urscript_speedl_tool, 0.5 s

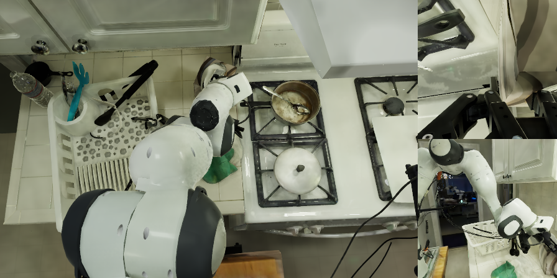R 71 855 448, 24 73 64, -94 0 35, 35. Camera 975, 0 96 28, 100 0 0

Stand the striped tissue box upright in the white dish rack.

speedl(in_tool([0.000, 0.001, 0.000, 0.00, 0.01, 0.00]), a=5)
rq_move(254)
